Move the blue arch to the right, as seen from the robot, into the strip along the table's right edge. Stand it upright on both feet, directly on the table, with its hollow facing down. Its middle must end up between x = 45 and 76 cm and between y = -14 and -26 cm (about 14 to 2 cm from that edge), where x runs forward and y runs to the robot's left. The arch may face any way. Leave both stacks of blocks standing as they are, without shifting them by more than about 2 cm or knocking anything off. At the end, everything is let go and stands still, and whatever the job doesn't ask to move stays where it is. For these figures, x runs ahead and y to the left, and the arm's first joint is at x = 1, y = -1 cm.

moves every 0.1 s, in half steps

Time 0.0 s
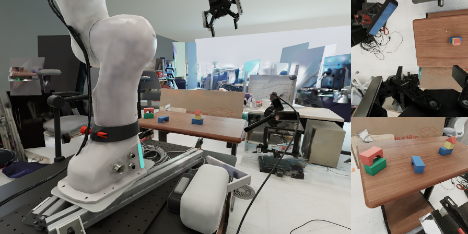C516 R551469437530595510418520553088e450409343

R484516513
R466530526499502503500
R432560552498504505500
R406584576499506507500
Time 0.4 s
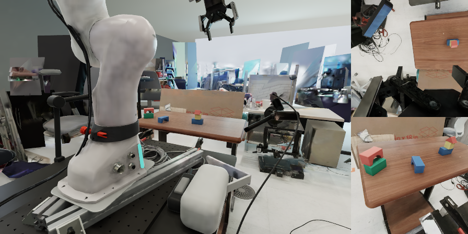C516 R548472439529595508418520553088e450409343

R389604592501508511500
R382614595502510513500
R384618594501512515500
R385618592499512516500
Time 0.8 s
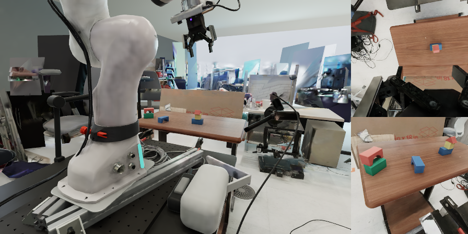C516 R528491453523597506418516555088e452407349

R388618593500514518500
R389620592500514518500
R391624591498514519500
R393628590498514519500
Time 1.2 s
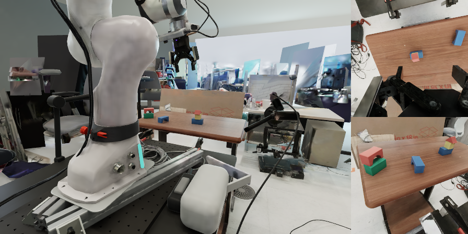C516 R511509466515599503420510559088e457406360

R397632588498514519500
R399636589498514519500
R405642586497514517500
R406646585497514517500
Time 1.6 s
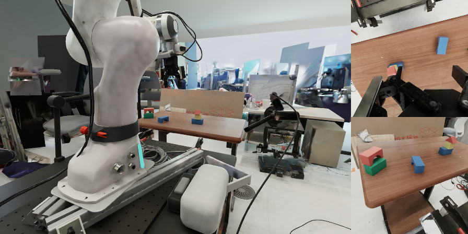C516 R496529476507600501422505563088e464407375

R417648580499512516500
R428652575498512514500
R447638560498510510500
R464624549498508505500
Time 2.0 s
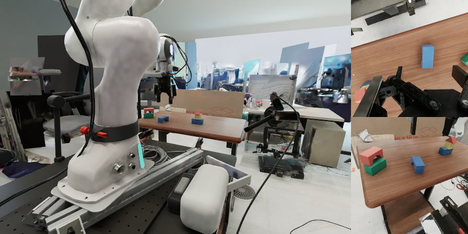C516 R485551484500600499425501566088e471412393

R482592536
R494566528
R501534520
R505512515
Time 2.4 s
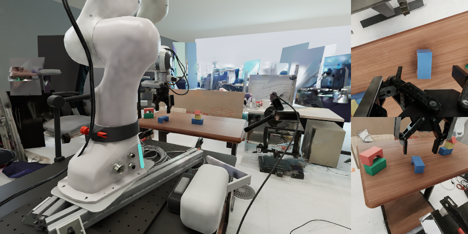C516 R483562487498600499425500567088e475417402

R506500512
R506496512
R505496511
R504498507
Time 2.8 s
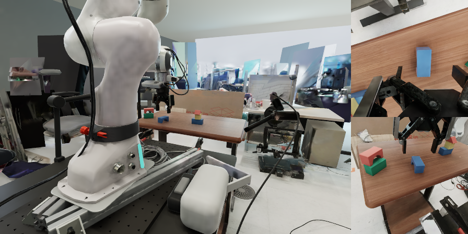C516 R483562488499600499426500567088e475418402

R502500504
hold
hold
hold
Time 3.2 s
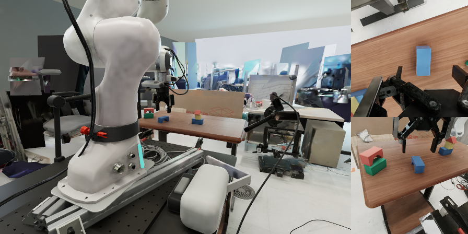C516 R484562488500600499426501568088e475418403

R501516497502498499500
R501530493
R500538491501496502500
R499540489
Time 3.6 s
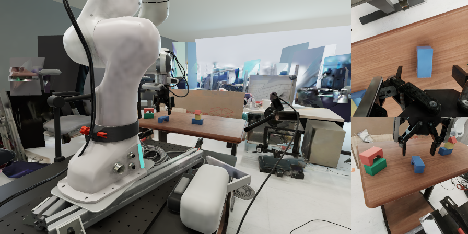C516 R484565488500600500426500567088e476419404

R497534490
R499526494
R499520494
R500516496
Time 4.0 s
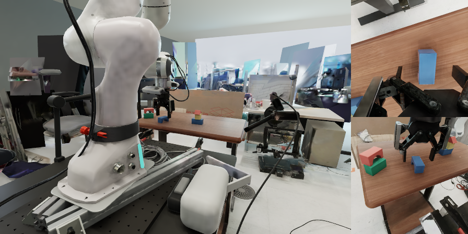C516 R484569488500600500425500567088e477421407

R500510496
R498506496
hold
hold
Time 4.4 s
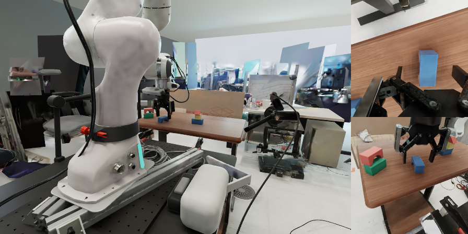C516 R484570487500600500425500566088e477421408

hold
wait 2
R501500497500500500460
R501500497500500500460
R501500497500500500460
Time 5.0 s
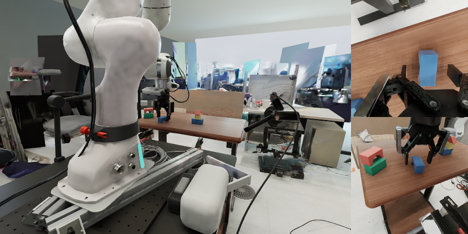C516 R484570487500600500425500566070e477421408

R499500498500500500460
R499500498500500500460
R499498498500500500460
R499498498500500500460
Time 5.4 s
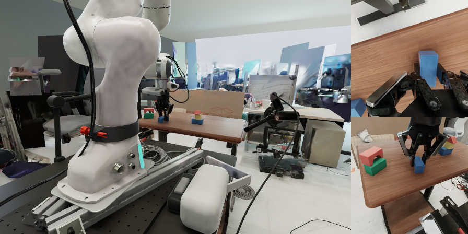C516 R484570487500600500425500566033e477421408

R499498498502500499465
R499498498500500500472
R501498497500500500472
R501498497500500500472
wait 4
R501472497
R501446497
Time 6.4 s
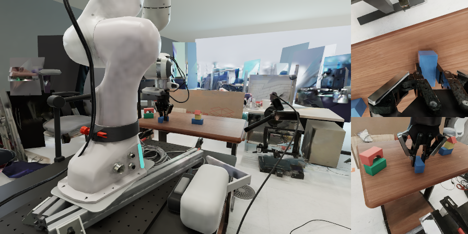C516 R484570488500600501425499566029e476421406

R510396493
R518352487
R555342468
R589348450
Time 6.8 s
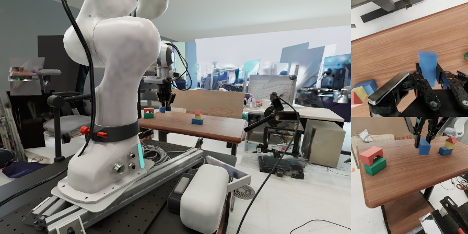C516 R489553488501600502426500567029e473415397

R627388431
R648428421
R658462418496498504490
R659482420496498504490
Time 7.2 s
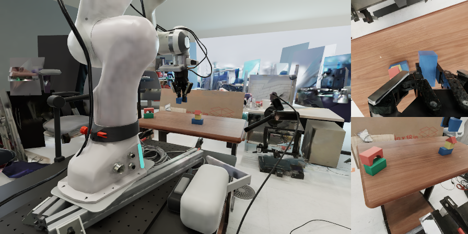C516 R509541479503600502426501567029e473410386

R655494426496496506490
R654498431496496506490
R656502437499496507490
R660508444499496507490
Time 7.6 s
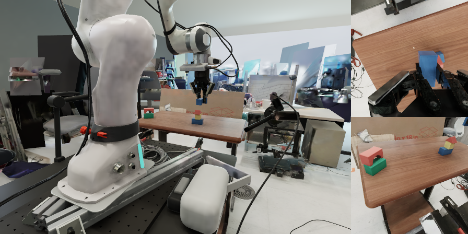C516 R537541464503600501426502567029e478410383

R653532452497498508490
R647556459497498508490
R613588476497498508490
R586614492499496507490
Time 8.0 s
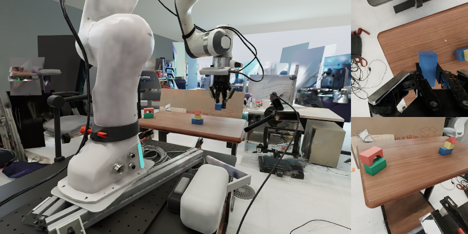C516 R556545455503600500426502567029e485413386

R555622511501496506490
R532622520502496504490
R522604522
R518586522
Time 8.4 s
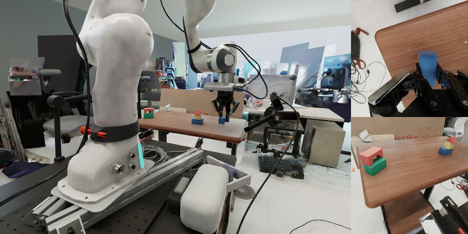C516 R561563453502600499425502567029e495420394

R517562520
R517544520
R516528519
R514516520
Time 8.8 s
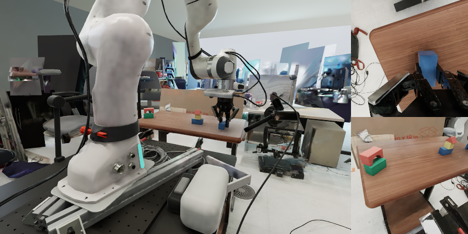C516 R561569454502600499425502566029e498424397

R513510518
R513508516
R513510516
R510510515
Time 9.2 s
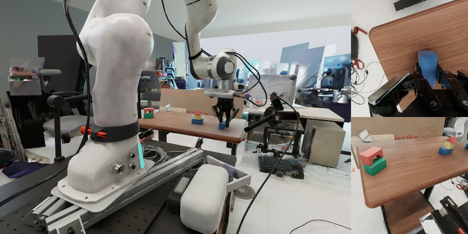C516 R562569454502600500425502566029e498424397

R509510513
R507508510
R503506505
R499502503
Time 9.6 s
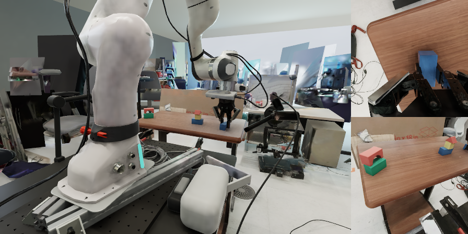C516 R563571456501600501425500566029e500425398

hold
R496500500
R495500498
R496500497
R496500497
R496500497
R496498497
R496498497
R496498497
R496498497
R496498497
R496498497
R496498497
R496498497
R496498497
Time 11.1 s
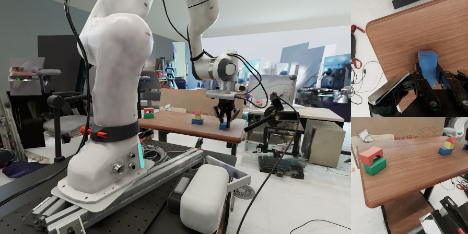C516 R563571456501600501425500566029e500426398

R496498497499500503540
R496496497499500503540
R498492496498500501540
R503486501500500500540
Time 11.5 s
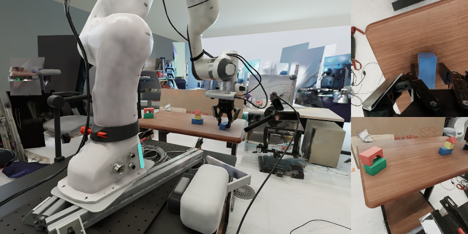C516 R562571456500600500425500566052e500425398

R504462503502500499540
R505438502502500499532
R505398502502500499522
R503366501502500499513
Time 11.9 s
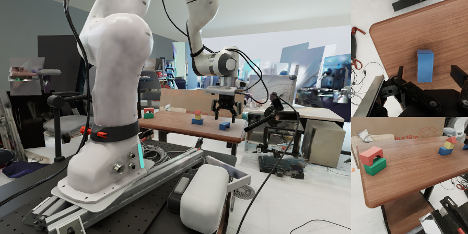C516 R562566456499600500425500566084e498423396

R503372501
R502390499
R501432497
R501468497
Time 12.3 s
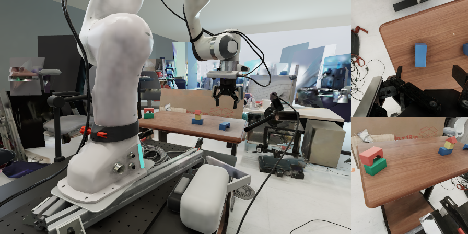C516 R563548456500600501425499566088e491417390

R501492497
hold
hold
R505498502
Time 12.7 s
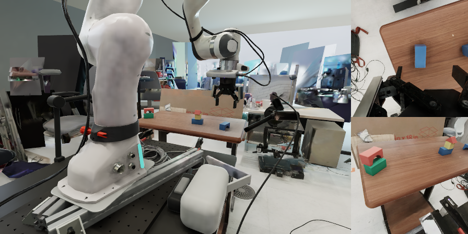C516 R562548456499600500425499566088e491416389

R505498502
R505498502
R505498502
R505498502
R505498502
R504498504
R504498504
R504498503
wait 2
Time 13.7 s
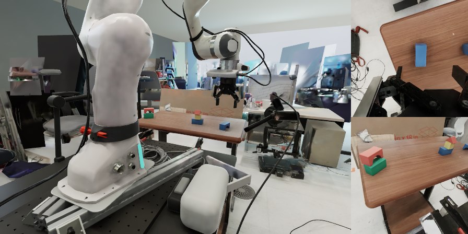C516 R563548456500600501425499566088e491416389

hold
hold
hold
hold
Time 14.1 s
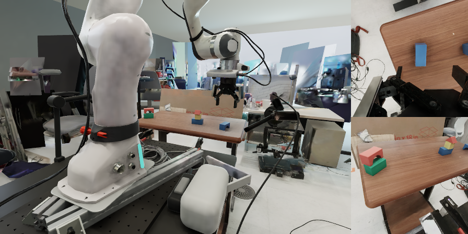C516 R563548456500600501425499566088e491416389

hold
hold
hold
hold
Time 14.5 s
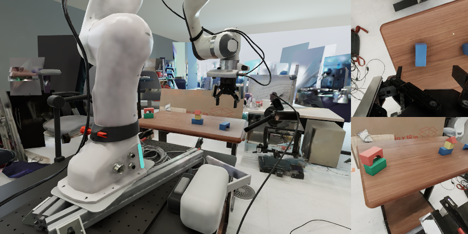C516 R563548456500600501425499566088e491416389

hold
hold
hold
hold
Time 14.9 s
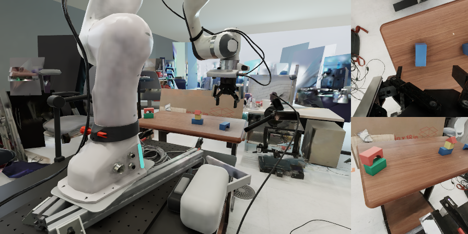C516 R563548456500600501425499566088e491416389

done
